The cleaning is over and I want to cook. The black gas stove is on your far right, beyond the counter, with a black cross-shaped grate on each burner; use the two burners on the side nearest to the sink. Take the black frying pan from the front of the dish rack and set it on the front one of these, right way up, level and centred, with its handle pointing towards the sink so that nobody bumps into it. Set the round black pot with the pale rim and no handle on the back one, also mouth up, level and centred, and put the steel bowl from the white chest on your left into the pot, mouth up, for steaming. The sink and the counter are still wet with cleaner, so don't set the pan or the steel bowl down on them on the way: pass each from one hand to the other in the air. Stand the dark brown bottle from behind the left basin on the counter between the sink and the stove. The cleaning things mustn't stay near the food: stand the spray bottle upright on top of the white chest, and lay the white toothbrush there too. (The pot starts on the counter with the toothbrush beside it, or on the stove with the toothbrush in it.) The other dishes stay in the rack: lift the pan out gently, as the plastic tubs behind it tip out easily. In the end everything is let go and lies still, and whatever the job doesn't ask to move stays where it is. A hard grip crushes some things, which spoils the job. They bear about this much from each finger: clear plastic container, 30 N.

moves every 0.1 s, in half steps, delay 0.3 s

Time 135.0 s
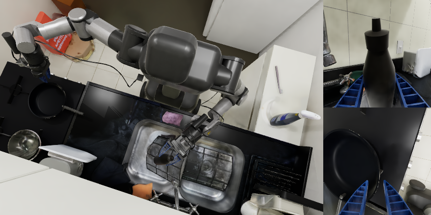C581 R335754331480591465509538592029e408692379 L493731222421482442443488581052e599747304

L320510637502552487490e412484405
L344524647498548480490e413474414
L373538642494544476490e419466424
L400548632485540474490e423462433
L426554613485532474490e432460444
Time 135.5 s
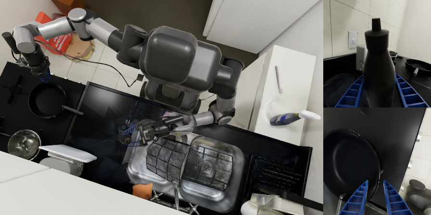C581 R335754331480591465509538592029e408692379 L445734253402492480481484597052e579746280

L449556593484526475490e442460454
L466552570484520479490e454466466
L479540544487514485490e467474477
L489524525491508491490e479484487
L495508507496504497490e492492493
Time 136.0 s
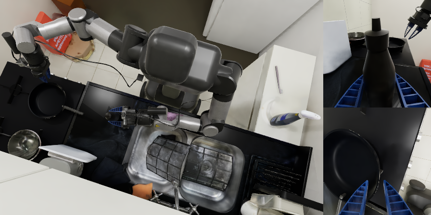C581 R335754331480591465509538592029e408692379 L429746278401512505505496600052e564738267

hold
hold
hold
hold
L499502498
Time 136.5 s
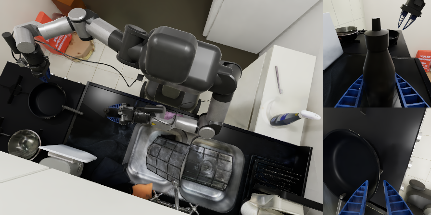C581 R335754331480591465509538592029e408692379 L427751283402518510510500599052e560735264

L498506501
L500508500
L500510500
L500512500
L499512503
L500512504
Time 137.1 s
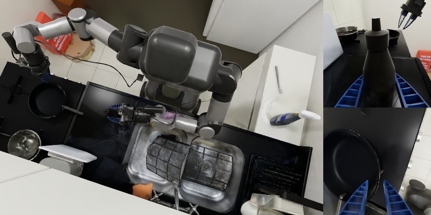C581 R335754331480591465509538592029e408692379 L426752282402518510510501599052e560735265

L501512502
L501512502
L501512502
L501512502
L500500500500500500490
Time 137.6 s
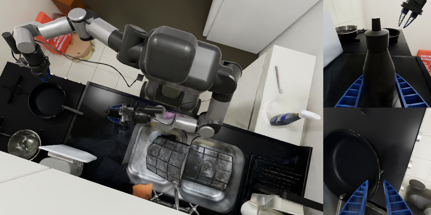C581 R335754331480591465509538592029e408692379 L426754282402517510510501599052e560736266

hold
hold
hold
L500502500500500500540
L500502500500500500540
L500502500500500500536
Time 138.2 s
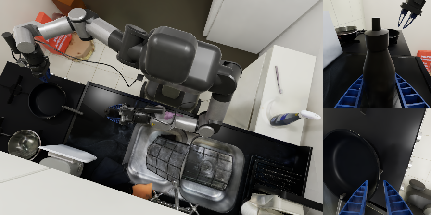C581 R335754331480591465509538592029e408692379 L426754283402516510511501599052e560736266

L500502500500500500516
hold
hold
hold
hold
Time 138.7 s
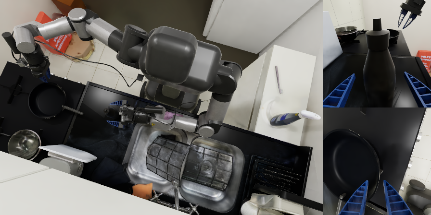C581 R335754331480591465509538592029e408692379 L426754283402516510511501599093e562736265

L527476499
L554450495
L566440491
L564438492
L537464493
L511488496
hold
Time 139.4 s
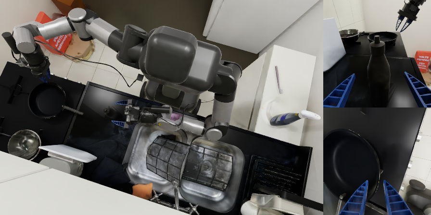C581 R335754331480591465509538592029e408692379 L437745282402516511511501599093e569733262

hold
hold
hold
hold
hold
